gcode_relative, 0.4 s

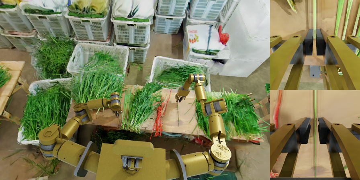R 593 -392 49, -1 0 -100, 0 -100 0, 15. L 407 168 32, 0 1 -100, 2 -100 -1, 5. Camera -128 2 1420, 50 2 -86, 8 -100 3

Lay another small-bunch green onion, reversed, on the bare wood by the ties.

T1 G91 G1 X-11.0 Y33.2 Z78.2 A-2.9 B-0.1 C17.6 S30.9
T2 G91 G1 X2.2 Y-5.8 Z66.0 A-0.5 B0.0 C-0.3 S0.7
